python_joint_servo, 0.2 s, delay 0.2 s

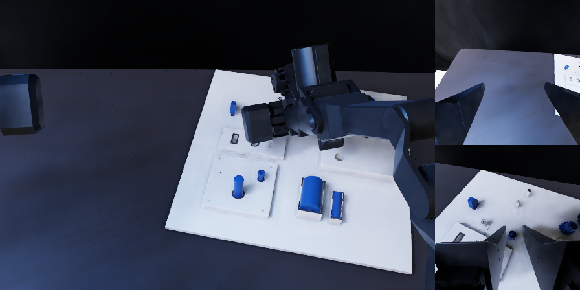R joints 9 117 73 -1 0 0, 522 -170 50, 70 11 -71, 15 -99 0, 23. L joints 0 69 74 -44 -1 0, 350 253 290, 77 1 -63, 1 -100 -1, 86. Camera -103 4 723, 64 -5 -76, -8 -100 0
right.servo_j([0.152, 2.050, 1.276, -0.013, 0.002, -0.003])
right.gripper.move(0.023)
left.servo_j([0.001, 1.205, 1.289, -0.771, -0.016, 0.002])
left.gripper.move(0.086)

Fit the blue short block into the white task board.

right.servo_j([0.157, 2.085, 1.250, 0.048, 0.005, 0.000])
right.gripper.move(0.029)
